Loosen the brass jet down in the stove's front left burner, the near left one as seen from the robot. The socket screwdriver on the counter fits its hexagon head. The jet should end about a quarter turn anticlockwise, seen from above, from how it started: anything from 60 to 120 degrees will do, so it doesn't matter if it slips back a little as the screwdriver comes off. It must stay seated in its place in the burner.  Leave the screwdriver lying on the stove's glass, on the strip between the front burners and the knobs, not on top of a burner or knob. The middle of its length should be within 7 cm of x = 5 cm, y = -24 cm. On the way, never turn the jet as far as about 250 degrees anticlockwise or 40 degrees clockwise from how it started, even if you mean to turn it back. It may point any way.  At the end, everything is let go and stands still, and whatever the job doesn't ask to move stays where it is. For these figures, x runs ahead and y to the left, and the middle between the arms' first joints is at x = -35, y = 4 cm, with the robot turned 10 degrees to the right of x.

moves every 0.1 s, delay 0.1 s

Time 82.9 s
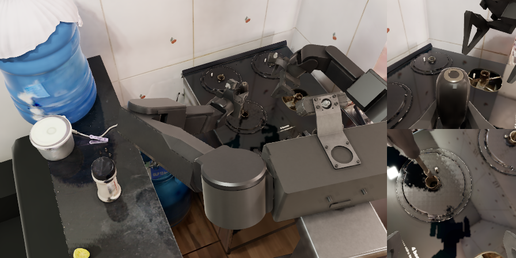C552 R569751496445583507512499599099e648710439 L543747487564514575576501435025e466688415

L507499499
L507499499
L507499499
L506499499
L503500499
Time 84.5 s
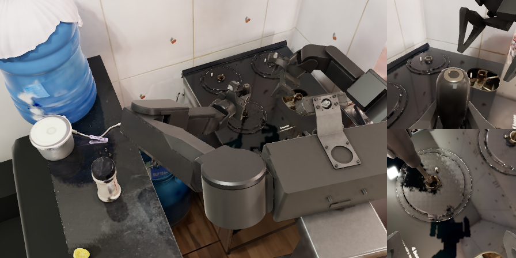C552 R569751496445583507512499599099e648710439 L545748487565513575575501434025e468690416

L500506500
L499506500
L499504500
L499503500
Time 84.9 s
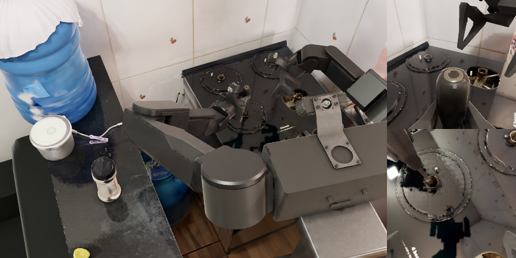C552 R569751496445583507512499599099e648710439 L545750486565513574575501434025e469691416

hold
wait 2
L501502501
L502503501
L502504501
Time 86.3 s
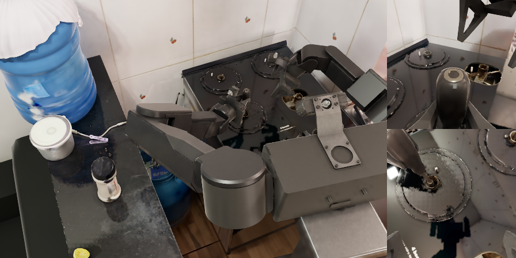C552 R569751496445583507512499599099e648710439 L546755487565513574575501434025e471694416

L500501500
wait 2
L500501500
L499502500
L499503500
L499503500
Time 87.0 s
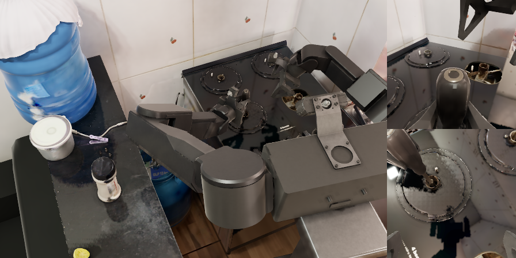C552 R569751496445583507512499599099e648710439 L545755487565513575575501434025e471694416

L500503500
L500503500
L501503500
L501503500
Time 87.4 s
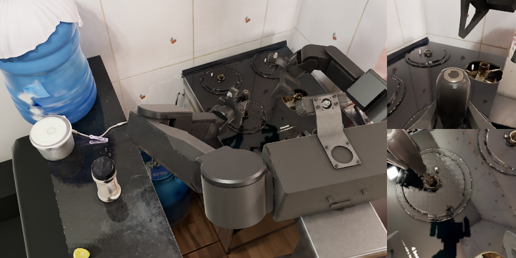C552 R569751496445583507512499599099e648710439 L545756487565513575575501434025e471695416

L500503500
L500502500
L500502500
hold
hold
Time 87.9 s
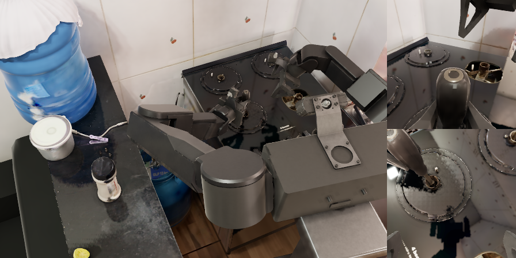C552 R569751496445583507512499599099e648710439 L546756487565513575575501434025e472695417

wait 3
L500501500498500501490
L501502501497500502490
L502501502498500502490
L502499504498500502490
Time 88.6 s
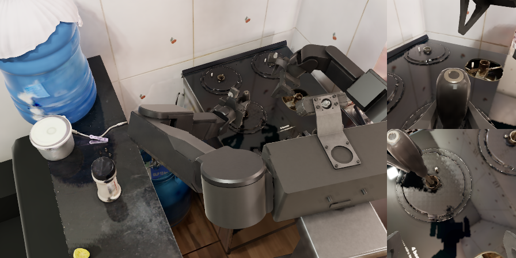C552 R569751496445583507512499599099e648710439 L546757487565515574575501434025e472695417

L502500504497500502490
L503500503498500502490
L502500502
L502501501499501501490
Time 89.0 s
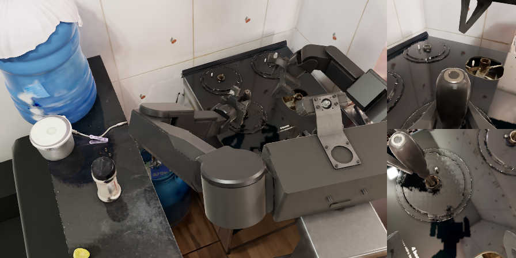C552 R569751496445583507512499599099e648710439 L547758488565518574575501434025e473694417

L501502501
L501502501
L501502501
L501502501
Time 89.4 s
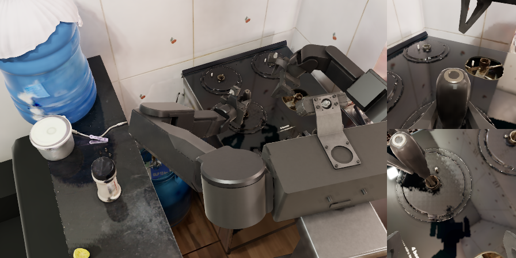C552 R569751496445583507512499599099e648709439 L547758488565518574575501434025e473694417

L501502501
L501502501
L501502501
L501502500
L501502501
L501502500
L501502500
L501502500
L501502500
L501502500
L501502500
R511489502 L500502500499496501490
R521479504 L500502500499493501490
R520476506 L500501498499494501490
R528471510 L499502498499493500490
R529465509 L498501499499491499490
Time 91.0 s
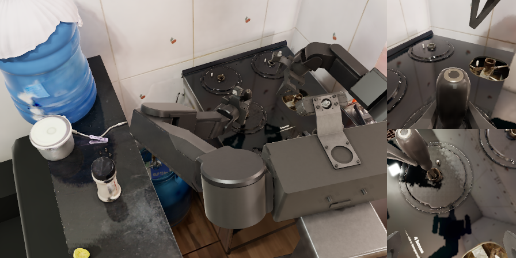C552 R574749496447585505511501599099e651708439 L547758488560519578579502439025e473695418

R522471508 L499502498499493499490
R523472509504507505500 L499501498499493499490
R524471505505512509500 L499501499499491499490
R530471501507514511500 L499502498499492499490
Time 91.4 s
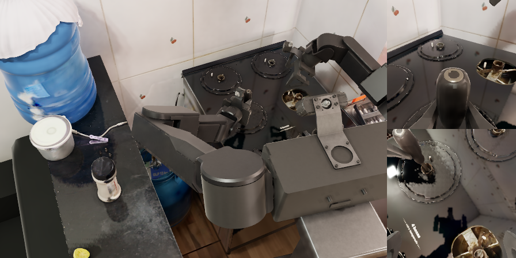C552 R581740499445583511517499598099e657705437 L547758488551519584585502447025e474697417

R533476498507515511500 L499502498499495499490
R529477497507514511500 L498501499499496499490
R527476497508513510500 L498501499499495499490
R530476499508514508500 L499502498499495499490
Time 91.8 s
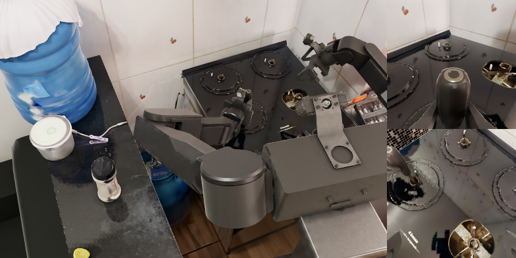C552 R591732500436571529539497592099e668709426 L547758488545519587588502453025e475699417

R532476499508515508500 L499502498499495499490
R531477499508515508500 L499501499499495499490
R531478499508515507500 L499501499499495499490
R528478499508514506500 L499501499499496499490
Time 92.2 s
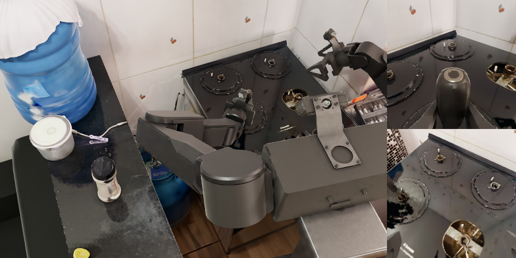C552 R599726500434560546556498583099e675712417 L547758488541519589591502458025e476700417

R525479498507512505500 L498502498499496499490
R520482498506509504500 L498502498499497499490
R517485499505508502500 L499502498499497499490
R516487499505507501500 L498502499499497499490
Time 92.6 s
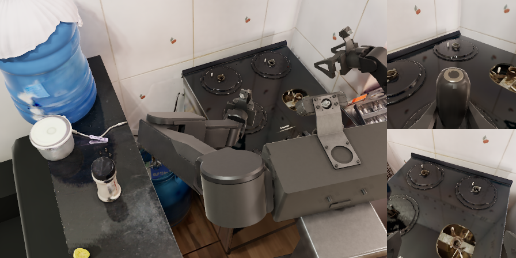C552 R608720501439549562571500570099e679715408 L547758488537519591593502462025e477702416

R514487499505505501500 L499502499
R513489499504504500500 L498502498
R513489500503504500500 L499501499499498500490
R512489500504505500500 L499501499
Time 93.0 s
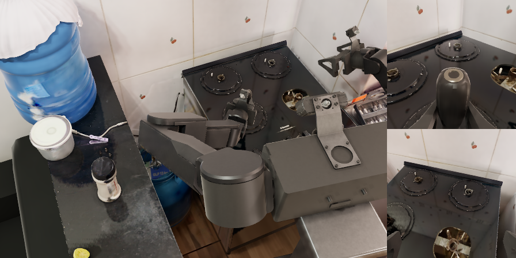C552 R611718501441545567575502566099e680716405 L547758488535519592593501464025e477702416

R511490499504504500500e502502493
R507492498503502499500 L499501499500497500490
R504493500 L498501499500495500490
R501495499 L499501499500495500490
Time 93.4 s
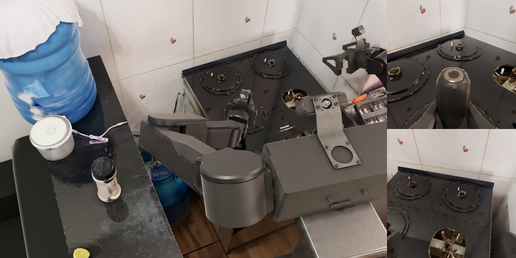C552 R614716501443542571579501562099e681717403 L547758488532519593594501467025e478703416

R501495499 L499501499500496500490
R501495499 L499501500500496500490
R501495500 L500501500499496500490
R501496500 L500501500499495500490
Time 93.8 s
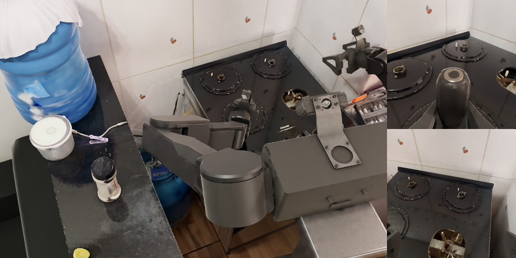C552 R614716501444542571579501562099e681717403 L547758488528518594596501472025e479705416

R501498500 L500501499500495500490
R501498500 L499501499500496500490
L500501499500496500490
L500501499500495500490
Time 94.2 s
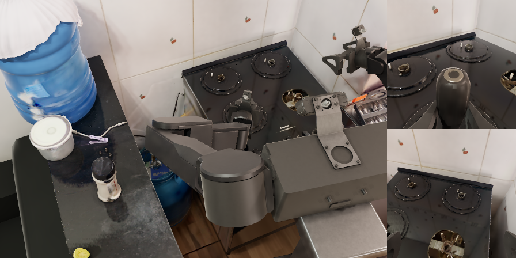C552 R614715501444542571579500562099e681717403 L547758488522518596597501477025e481707416

L500501499500495500490
L500501500499496500490
L499501500499496500490
L499501500500496500490
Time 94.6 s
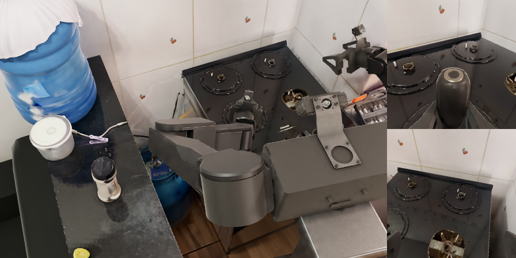C552 R614715501444541572579500562099e681717403 L547758488517519597599500483025e482708416

L500501499500495501490
L499501500500495501490
L499501500500495500490
L499501500500495500490
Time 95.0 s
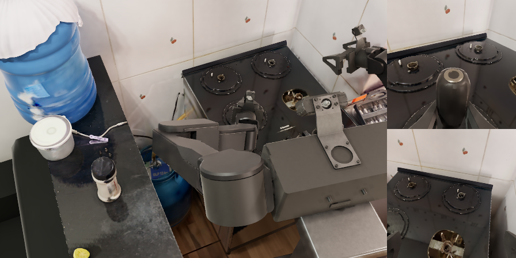C552 R614715501444541572579500562099e681717403 L547758488511518598599501488025e485710416

L499501500499495500490
hold
hold
hold
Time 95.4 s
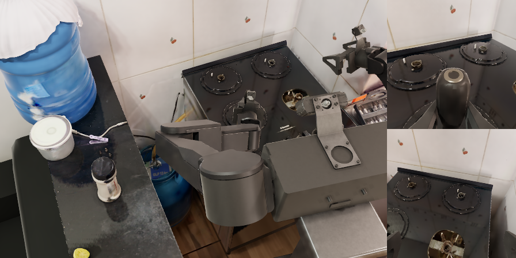C552 R614715501444541572579500562099e681717403 L547758488507519598600500493025e486711415

hold
L499501500500498501490
L499501500500496500490
L499501500500496500490
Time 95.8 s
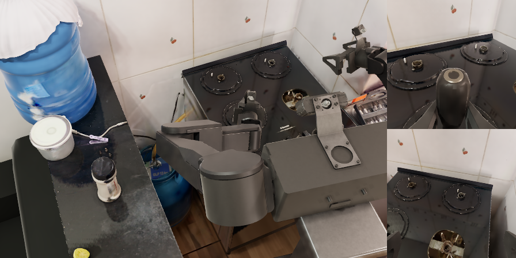C552 R614715501444541572579500562099e681717403 L547758488506519598600501494025e487712415

L499501500500496500490
L499501500500496501490
L499501500500495500490
L499501500500495500490
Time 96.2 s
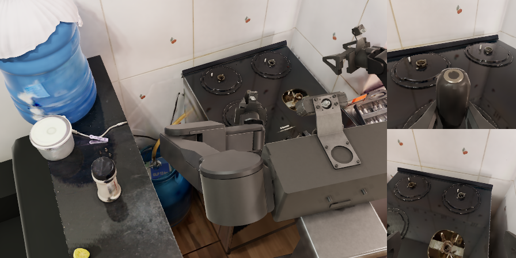C552 R614715501444541572579500562099e681717403 L547758488501518598600501499025e489713415

L499501500500495500490
L499501501500496500490
L499501501500496500490
L499501501500496501490
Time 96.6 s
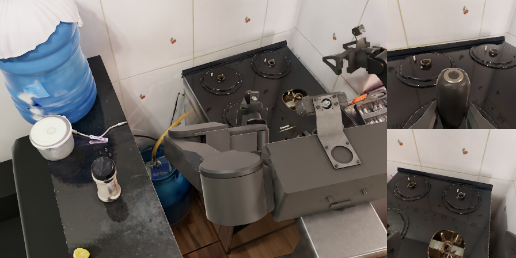C552 R614715501444541572579500562099e681717403 L547758488496518598600500504025e491715415

L499501500500495501490
L498501501500495500490
L498501501500495500490
L499502501500496500490
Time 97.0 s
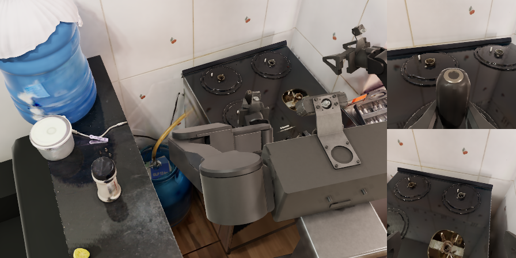C552 R614715501444541572579500562099e681717403 L547758488490518598599501510025e494717415

L499501501500496500490
L498501501500495500490
L499501501500495501490
L499501501500495501490
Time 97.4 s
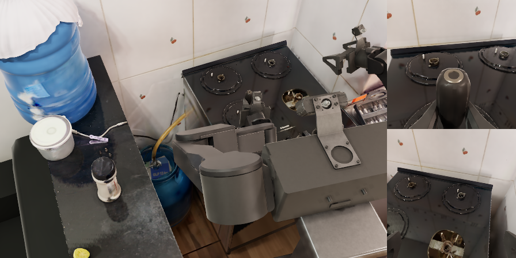C552 R614715501444541572579500562099e681717403 L547758488484518597599500516025e496718414

L498501501500496500490
L498501501500496500490
L498501501500495500490
L499501501500495500490
